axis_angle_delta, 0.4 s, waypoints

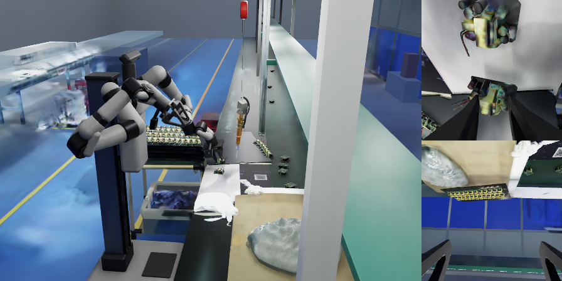R 280 -252 353, 78 -1 -62, 1 100 -1, 89. L 386 102 51, 31 20 -93, -95 16 -28, 29. Camera 540 -1687 804, -10 93 -34, 99 11 0

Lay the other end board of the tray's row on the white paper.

right gripper: 8.9
left position: -0.6 -0.3 0.3; rotation: -0.78 0.17 -0.60 0.6; gripper: 2.3
